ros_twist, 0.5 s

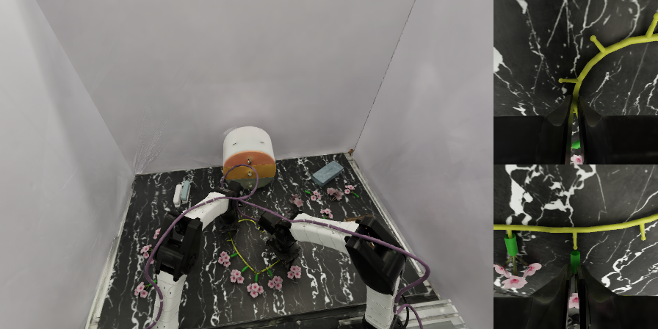R 231 -91 32, 6 1 -100, 52 -85 2, 9. L 372 109 15, 14 0 -99, 3 -100 0, 5. Camera -93 58 892, 69 -4 -72, -8 -100 -3

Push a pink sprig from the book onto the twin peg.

right_twist: {linear: {x: -0.001, y: 0.001, z: -0.001}, angular: {x: 0.00, y: 0.00, z: 0.00}}
right_gripper: {position: 0.000}
left_twist: {linear: {x: 0.000, y: 0.000, z: 0.000}, angular: {x: 0.00, y: 0.00, z: 0.00}}
left_gripper: {position: 0.000}
